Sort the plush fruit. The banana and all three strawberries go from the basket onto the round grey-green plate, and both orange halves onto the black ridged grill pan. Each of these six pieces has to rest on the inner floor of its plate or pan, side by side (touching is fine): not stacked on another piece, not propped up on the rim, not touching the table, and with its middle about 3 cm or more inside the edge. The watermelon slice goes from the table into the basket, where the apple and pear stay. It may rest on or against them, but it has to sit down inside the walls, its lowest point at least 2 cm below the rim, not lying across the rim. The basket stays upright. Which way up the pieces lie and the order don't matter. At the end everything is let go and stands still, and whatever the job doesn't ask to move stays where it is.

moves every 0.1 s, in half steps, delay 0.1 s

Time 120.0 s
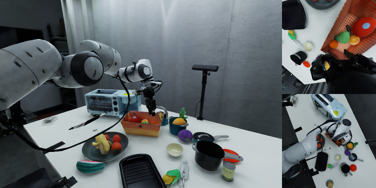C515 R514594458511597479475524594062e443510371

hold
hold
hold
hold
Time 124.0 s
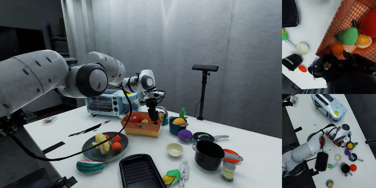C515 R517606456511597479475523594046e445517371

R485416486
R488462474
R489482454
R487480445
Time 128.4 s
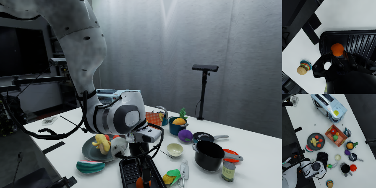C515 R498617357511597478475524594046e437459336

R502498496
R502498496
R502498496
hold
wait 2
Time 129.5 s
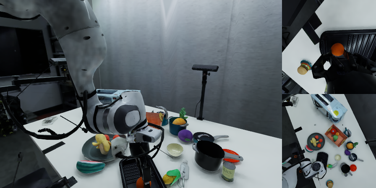C515 R498616357511597478475524594056e436458335

R491434522
R491424531
R495438547501496503500
R500456554504496506500
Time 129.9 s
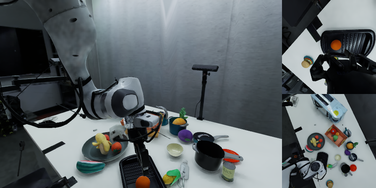C515 R497601363511597479474523594066e430453328

R506476561505494507500
R509478564505494507500
R508478566505494507500
R508480566506492510500
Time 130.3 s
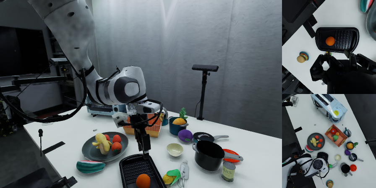C515 R498596374509598483470519593066e428452328

R508482566509492509500
R508486566509492509500
R507486568507492508500
R509488569509490509500
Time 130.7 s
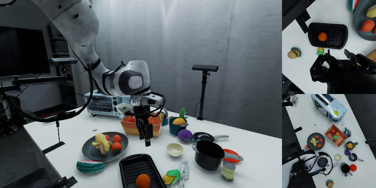C515 R500592389504599489462511592066e430454332

R510488570509490509500
R510490567509490509500
R508490571509490509500
R507490572511490510500
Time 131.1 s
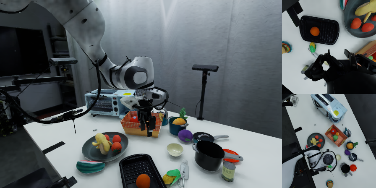C515 R502589402500600495456504590066e433457336

R509492569511490510500
R509492569511490510500
R508494571512490508500
R507494572512490508500
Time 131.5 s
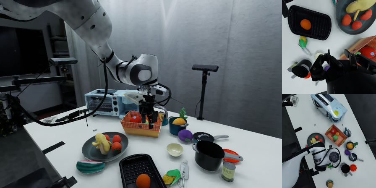C515 R504587416494600502449495586066e437461340

R508496571512490508500
R508496571512490508500
R510496571510492507500
R507498572510492507500
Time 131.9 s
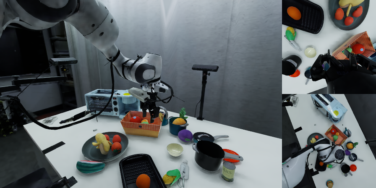C515 R506586432489599510444485581066e442468345

R506500574510490507500
R508500571512490508500
R510500571510492507500
R507502572510492507500
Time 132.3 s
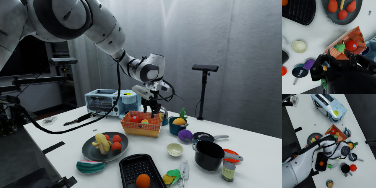C515 R507585446484597516439477576066e447476350

R504506573509492504500
R507508572509494504500
R504506542505496503500
R501508538505496504500
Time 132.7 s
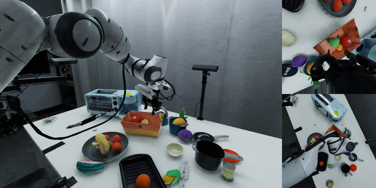C515 R509587458481596520437472572066e450485355

R499508539505496503500
R501510547505496503500
R500510527
R497510519
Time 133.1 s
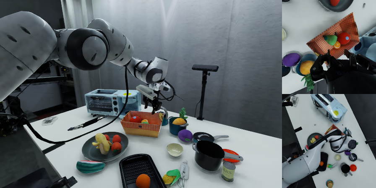C515 R509589465479595523436469570066e452493358

R496510518
R497516521
R498514517
R498510513
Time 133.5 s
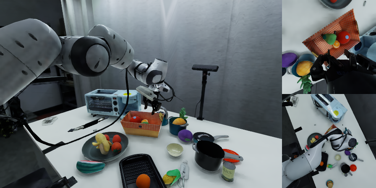C515 R509591468479595523435469570066e452497360

R496508513
R495512515
R497510514
R498506508
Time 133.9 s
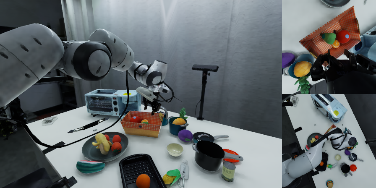C515 R508593470479595523435469570066e453500361

R498502504
hold
hold
hold
hold
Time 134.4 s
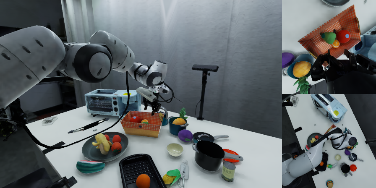C515 R508593470479595523435469570066e453501362

hold
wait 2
R494524508501502503500
R488548514504504506500
R489564519504502506500
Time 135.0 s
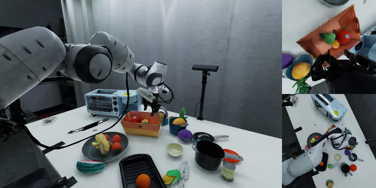C515 R507598472477594523437467571066e453504363

R491560518505502504500
R489546517
R488538514
R489532513
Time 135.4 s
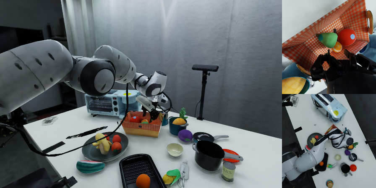C515 R505608474475593525439465571066e454512364

R496516507
R500514504
R497514505
R495518506
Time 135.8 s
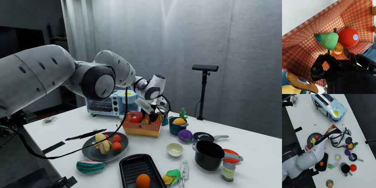C515 R503613476475593525439464570066e453516366

R496516507
R500512504
R498512504
R496512503
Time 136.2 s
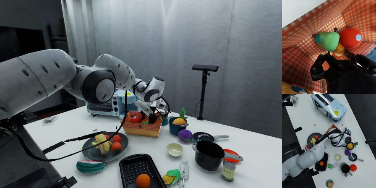C515 R503616477475593526439464570066e453518366

R497508505
R501504503
hold
hold
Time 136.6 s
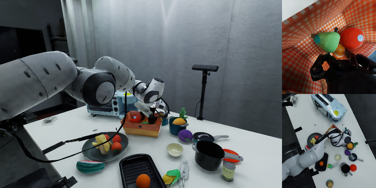C515 R502617477475593526439464570066e452520367

hold
R500500500500500500460
R500500500500500500460
R500500500500500500460
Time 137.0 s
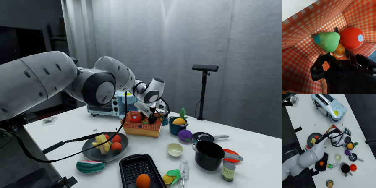C515 R502617477475593526439464570059e452520367

R501502498500500500460
R502502496500500500460
R501502498500500500460
R504494502500500500460
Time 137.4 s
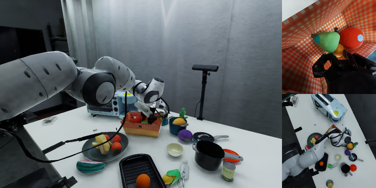C515 R502617477475593526439464571046e453520367

R508488506
R509482509
R505484509
R499482511
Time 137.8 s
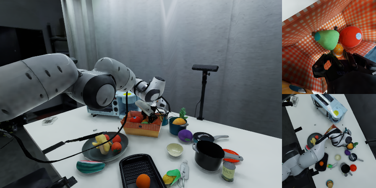C515 R504615478475593526439464570046e452522367

R497482512
R499476511
R502474505
R508458497
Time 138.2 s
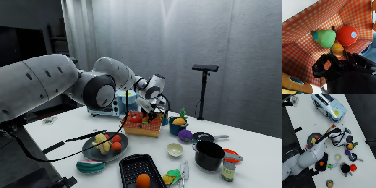C515 R504611479475593526439464570046e452521367

R512444488
R518422473
R518414462
R510430452
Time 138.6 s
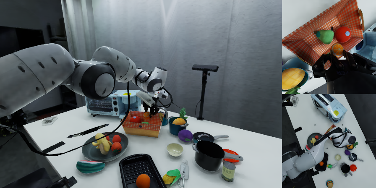C515 R508596475476594525439465571046e453510364

R502454445499496502490
R496476440
R496478440
R493480437503498499490
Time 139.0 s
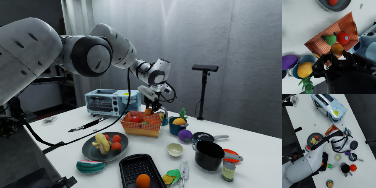C515 R509589462475594524437466570046e454493356

R492486434
R491494436502496501490
R491494436
R491494436502498501490
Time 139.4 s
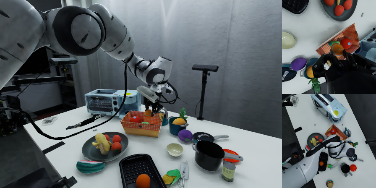C515 R508587450475594523436466568046e452481349

R488496434502498501490
R487502436502496501490
R491504437
R491504437501498498490
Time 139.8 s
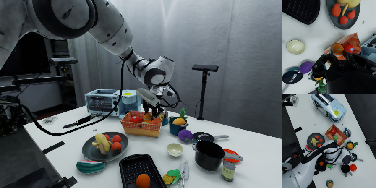C515 R506587436474594523434465567046e450472342

R488504434501496498490
R487506436
R489510437502498501490
R488510438502496501490
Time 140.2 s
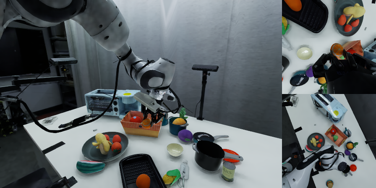C515 R504589420474594522432466565046e447466336

R487510440
R488512438503498499490
R489514437
R486516438503498499490
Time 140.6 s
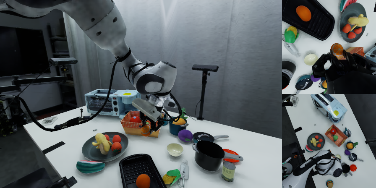C515 R502592408473594521431466563046e445462331

R486516442502496501490
R486520442
R488522443501498498490
R486524442
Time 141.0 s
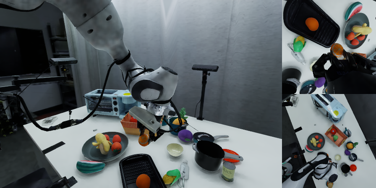C515 R499596395472594521429465562046e444459327

R485524444501498498490
R486530446
R485534448
R491522473
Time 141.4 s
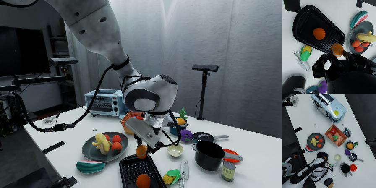C515 R496603383472594520428466561046e443458324

R492526489
R491530496
R487540489
R495520496
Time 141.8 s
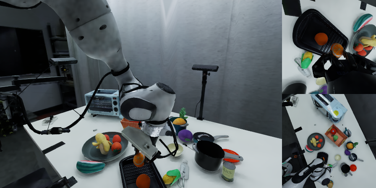C515 R493609379473594520428466561046e445459324

R499510506
R498514508
R495522506
R499518506
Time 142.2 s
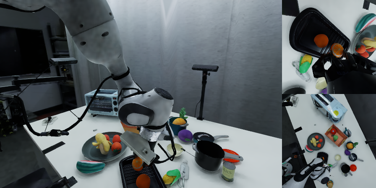C515 R492613379473594520428466561046e447461325

R499510506
R499510506
R499514506
R499514506
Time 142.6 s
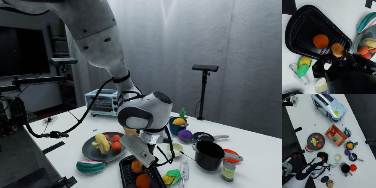C515 R491616379473594520428466561046e449462326

R501506507
R502502505
R503498504
hold
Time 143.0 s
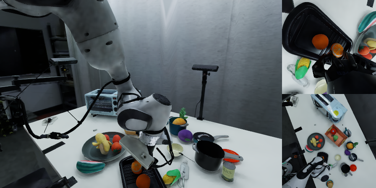C515 R491617380473594520428466561046e450463327

hold
hold
hold
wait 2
R500500500500498500523
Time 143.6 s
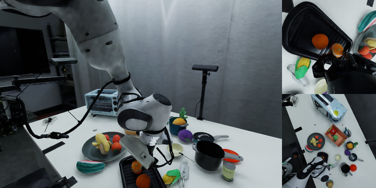C515 R491617380473594521428466561046e450463327

R500498500500498500523
R506480496499500502523
R512462490499500502516
R509434487500498500507
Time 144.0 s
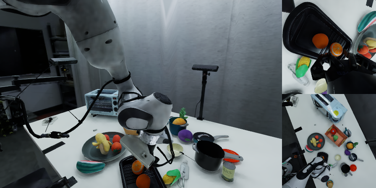C515 R492615380473594521428466560065e448462326

R499422484501496498500
R472438489502482492500
R449460495503470488500
R439484501503466488500
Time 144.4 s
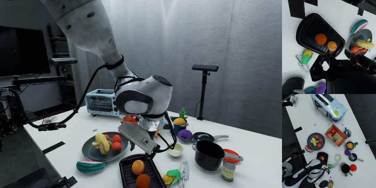C515 R488600378474595519419468550068e437454321

R448486501504466487500
R455488500504466487500
R453490501503468488500
R454492502502468487500
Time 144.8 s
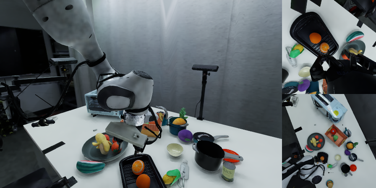C515 R477598379478596516407475527068e427450320

R459492502502466487500
R460496500502466487500
R459496502503466488500
R460496500502466487500
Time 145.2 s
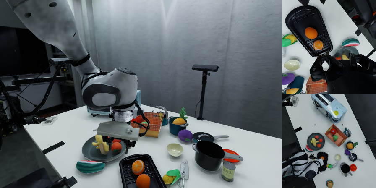C515 R470596379483598514402482505068e421447319

R459496502501466489500
R461498503501466489500
R463498502501466489500
R462500501500464491500
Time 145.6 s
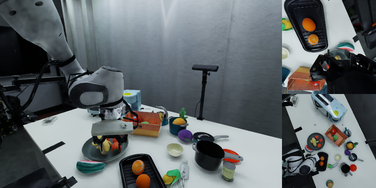C515 R460596380488599511403490476068e414446317

R459498502498464490500
R462500504498466490500
R462500501499466488500
R459502502500466491500
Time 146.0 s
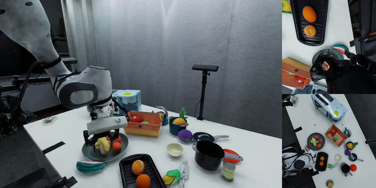C515 R453595381491599507411496454068e409445316

R461500503498466490500
R461502503497464492500
R459502502497464492500
R457504501497466492500
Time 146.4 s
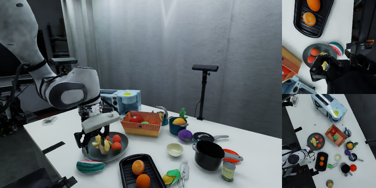C515 R444596382496600505427500432068e405445315

R456504503497466492500
R454508504495464491500
R453510506495464491500
R453514506496468494500
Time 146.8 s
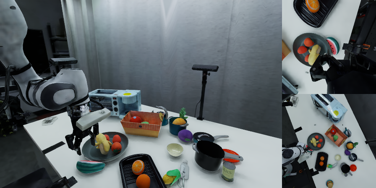C515 R434597383500600501447501415068e402445315

R458516504497474496500
R467514504497480496500
R483508503497490496500
R488512501499496497500
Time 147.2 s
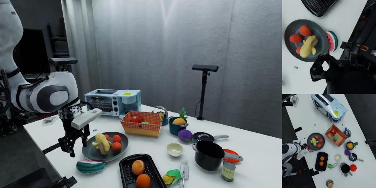C515 R426599384503600500463501407068e401445316

R491516500
R488518503500496500500
R490514502
R492512503
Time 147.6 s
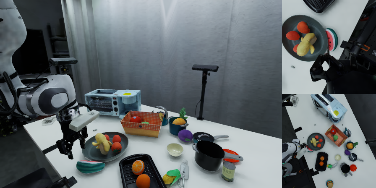C515 R424602385504600499465501406068e404446319

R492514503500498500500
R492514503
R495510502500498500500
R497504501
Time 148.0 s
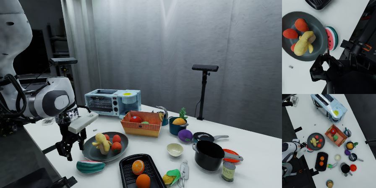C515 R422605385504600499467501406068e407446321

hold
hold
hold
hold
R496514505501498503490
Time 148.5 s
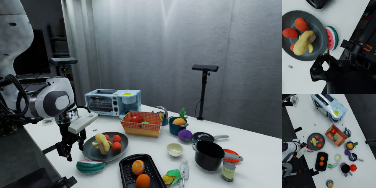C515 R422605385504600499467501406068e408446322

R491530509502496505490
R492542512501496507491
R497544512501496507500
R498536508
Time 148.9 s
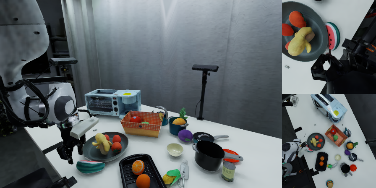C515 R421611386500600500469500405057e417449328

R496532503
R500516500
R504514500
R506514496
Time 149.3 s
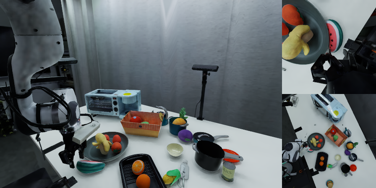C515 R420616387500600500470500405057e424453334

R506518496
R504510497
R505508498
R506508496
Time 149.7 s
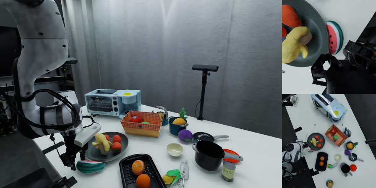C515 R422618386500600500470500405057e426455336

R509512495
R506512496
R504506497
hold
